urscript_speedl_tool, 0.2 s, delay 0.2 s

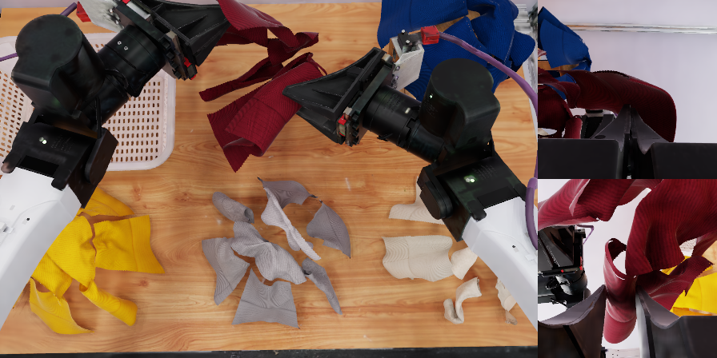R 36 513 260, -79 20 59, 17 98 -10, 28. L -52 434 327, 65 1 76, 0 -100 1, 0. Camera 823, 0 96 28, 100 0 0

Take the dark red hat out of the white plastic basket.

speedl(in_tool([0.000, 0.000, 0.000, 0.00, 0.00, 0.00]), a=5) # right
rq_move(255) # right
speedl(in_tool([-0.025, -0.058, -0.047, -0.01, 0.02, 0.02]), a=5) # left
rq_move(255) # left
